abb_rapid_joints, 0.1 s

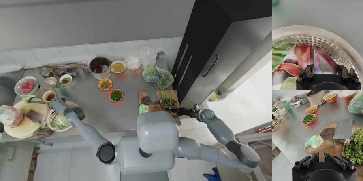R joints 22 -19 -80 113 75 -18 -43, 350 -292 210, 42 71 -57, 62 -68 -39, 14. L joints 155 47 -19 -24 -125 20 58, 486 675 54, 13 -5 -99, -21 -98 3, 63. Camera -88 39 1430, 48 -2 -87, -9 -100 -2
T_ROB_R: MoveAbsJ [21.9,-19.0,-80.3,112.8,74.8,-18.0,-42.6], vmax, fine, tool0;
T_ROB_R: g_MoveTo 13.8;
T_ROB_L: MoveAbsJ [154.8,46.8,-19.1,-24.2,-124.7,20.2,57.6], vmax, fine, tool0;
T_ROB_L: g_MoveTo 62.9;

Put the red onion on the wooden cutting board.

T_ROB_R: g_MoveTo 14.2;
T_ROB_L: MoveAbsJ [147.8,46.9,-16.6,-29.6,-122.5,20.0,57.0], vmax, fine, tool0;
T_ROB_L: g_MoveTo 54.5;
